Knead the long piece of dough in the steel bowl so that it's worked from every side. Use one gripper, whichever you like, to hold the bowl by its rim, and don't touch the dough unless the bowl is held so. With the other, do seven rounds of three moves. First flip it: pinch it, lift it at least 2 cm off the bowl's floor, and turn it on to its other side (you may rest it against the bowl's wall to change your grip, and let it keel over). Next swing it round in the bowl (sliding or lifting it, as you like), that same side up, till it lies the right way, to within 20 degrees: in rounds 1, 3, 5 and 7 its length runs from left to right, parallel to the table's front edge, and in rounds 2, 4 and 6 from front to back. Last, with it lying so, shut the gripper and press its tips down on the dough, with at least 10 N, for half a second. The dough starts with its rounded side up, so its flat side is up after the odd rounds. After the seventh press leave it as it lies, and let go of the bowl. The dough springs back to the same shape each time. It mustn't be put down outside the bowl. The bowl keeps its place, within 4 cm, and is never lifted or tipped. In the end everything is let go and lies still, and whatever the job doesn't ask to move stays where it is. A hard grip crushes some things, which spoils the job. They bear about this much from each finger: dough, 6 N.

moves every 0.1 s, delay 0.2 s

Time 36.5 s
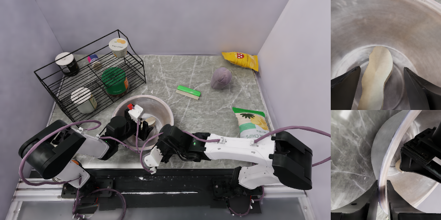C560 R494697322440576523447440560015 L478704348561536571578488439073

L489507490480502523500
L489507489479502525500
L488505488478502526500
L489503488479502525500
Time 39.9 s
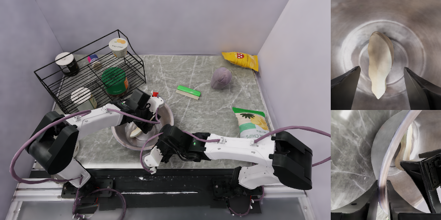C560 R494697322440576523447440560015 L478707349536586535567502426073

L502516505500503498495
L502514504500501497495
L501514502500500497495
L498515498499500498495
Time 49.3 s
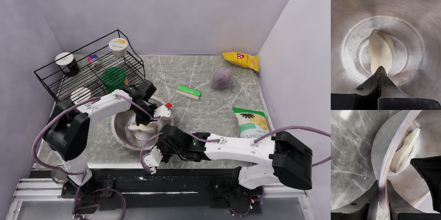C560 R494697322440576523447440560015 L481704347537593500502499400000

L502508502
L502512503501500501500
L502517505
L499526502502500500500
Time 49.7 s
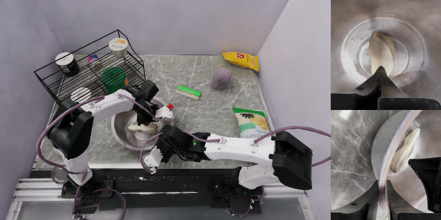C560 R494697322440576523447440560015 L481705347535594500502499400000

L493534497
L485541490
L483541490
L480543485498500503500
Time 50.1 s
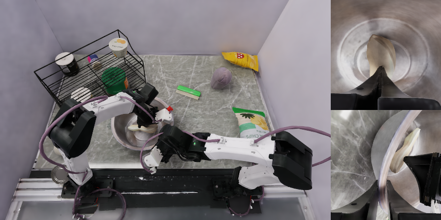C560 R494697322440576523447440560015 L481710346537593502502501400000

L475549481494500506500
L475548481492500508500
L476548481491500509500
L477546483491500510500
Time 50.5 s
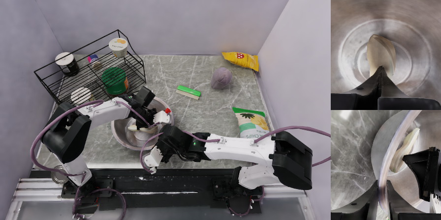C560 R494697322440576523447440560015 L481710346542590507502507400000

L477546483490500510500
L477546483490500511500
L477546483490500511500
L477546482490500511500
L476547481490500511500
L475545479488500512500
L474542478487500513500
L480531481486500514500
L484520482485500514500
L490507487486501512500
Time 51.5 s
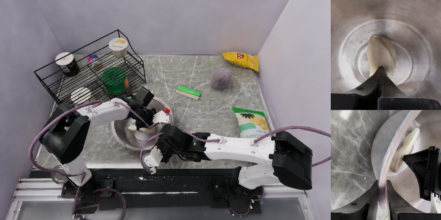C560 R494697322440576523447440560015 L481710346542590507502507400000

L497494491489501508500
L497484494493501502540
L500476498496501497540
L499478500498501494540
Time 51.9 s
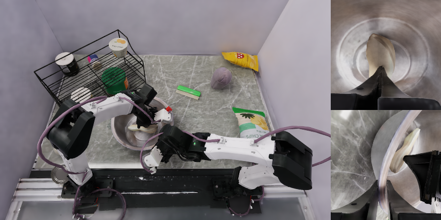C560 R494697322440576523447440560015 L480708346537593500502499400007

L498478501500501492536
L497481502501500493532
L498485502501500495519
L500491499500501497500
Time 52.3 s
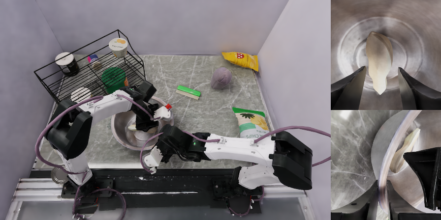C560 R494697322440576523447440560015 L480704346540592499503498400073

L500494498
L500494499
L500494499500501497500
L501494500
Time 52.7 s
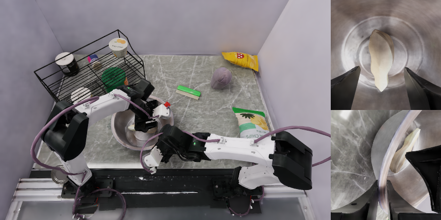C560 R494697322440576523447440560015 L480703346541591499503498400073

L500495501
L500496500
hold
hold
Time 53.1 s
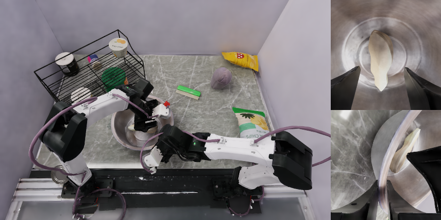C560 R494697322440576523447440560015 L480701346543590499502499400073

hold
hold
L499502500
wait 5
L500502501
L501503501
L501506502501500500500
L501510503
L501515504
L502518505502501499500
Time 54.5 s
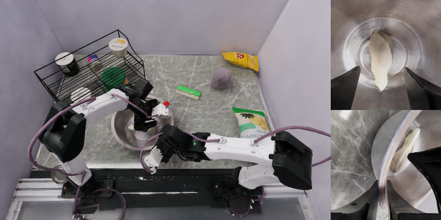C560 R494697322440576523447440560015 L480702346543590499502499400073

L503523506
L502528505
L503529505500500500495
L502530504499500501495
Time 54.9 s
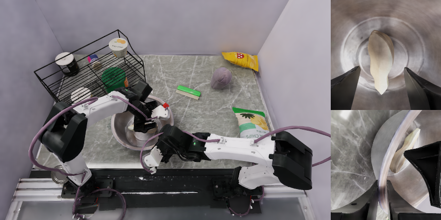C560 R494697322440576523447440560015 L480706346544590501501500400073

L502527503499500501495
L501524502499500501495
L501520501499500501495
L501518501499500501495
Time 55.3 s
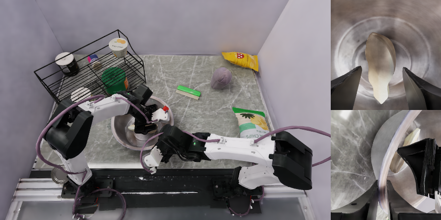C560 R494697322440576523447440560015 L480712346544590500501499400067

L501515501499500501495
L500513501499500501495
L500511501499500501495
L500511501499500501495
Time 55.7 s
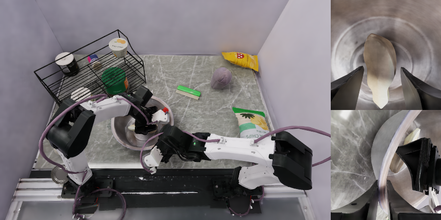C560 R494697322440576523447440560015 L480713346544590500501499400060

L500511500499500501495
L500511500499500501495
L500510500498500501495
L500506500499500501495
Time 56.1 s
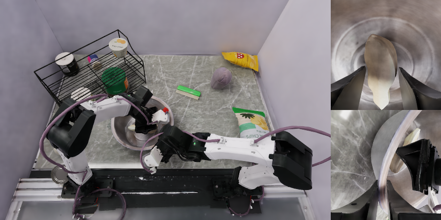C560 R494697322440576523447440560015 L480714346544590500501499400054

L501502501500500500495
L501498502501500500495
L501499501501500500495
L500499501500500500495
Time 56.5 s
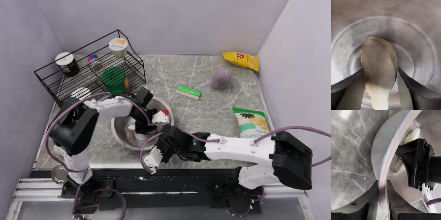C560 R494697322440576523447440560015 L480716346543590499501498400048

L500499500500500500495
L500499500500500500495
L500499500500500500495
L500498499500500500508
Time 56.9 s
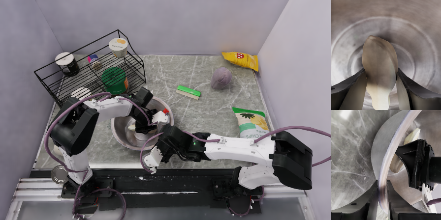C560 R494697322440576523447440560015 L480716346543590499501498400045

L500497498499500500500
L501493498499499498500
L501489498499498497500
L503482499499496494500
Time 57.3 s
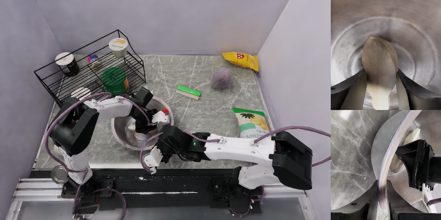C560 R494697322440576523447440560015 L480716346543590499501498400044

L504475500499494492500
L506467503501492488500
L508460505502490485500
L511455508504488482500
L513454511505486479500
